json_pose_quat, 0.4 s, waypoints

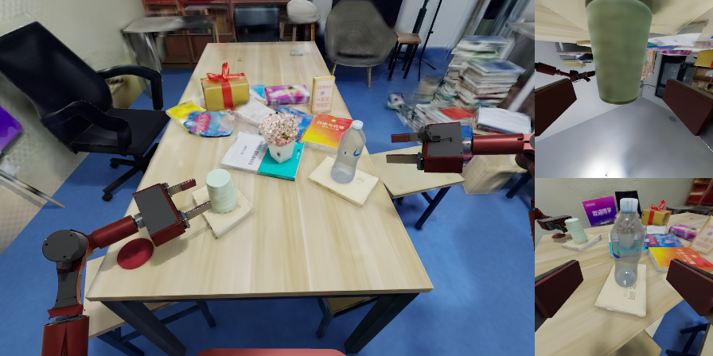R 649 -337 182, 41 84 -36, 90 -43 0, 91. L 553 194 103, 57 -82 -1, 82 57 -1, 92. Base. Head 0 45. Camera 97 0 614, 71 1 -70, 1 -100 -1
{"right": {"position": [0.649, -0.337, 0.182], "rotation": [0.302, -0.698, -0.437, -0.479], "gripper": 0.091}, "left": {"position": [0.553, 0.194, 0.103], "rotation": [0.622, 0.327, 0.633, -0.326], "gripper": 0.092}, "base": [0.000, 0.000, 0.000], "head": [0.000, 0.780]}

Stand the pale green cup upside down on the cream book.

{"right": {"rotation": [0.302, -0.698, -0.438, -0.479], "gripper": 0.092}, "left": {"position": [0.520, 0.230, 0.115], "rotation": [0.604, 0.337, 0.648, -0.320]}, "head": [0.000, 0.779]}
